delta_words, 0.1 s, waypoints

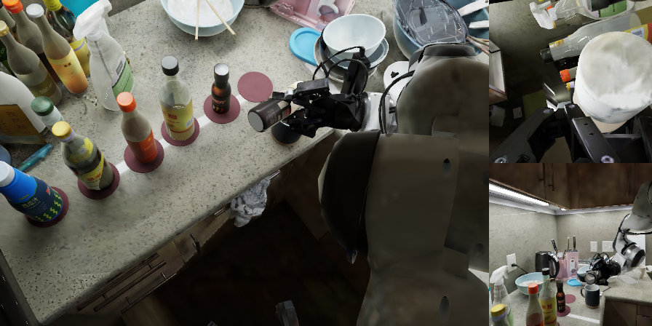R 112 659 393, -100 3 8, 0 95 -30, 42. Camera 853, 7 92 38, 100 -7 0

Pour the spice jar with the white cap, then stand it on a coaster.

R down 1 away 1 tipaway 1 close 40
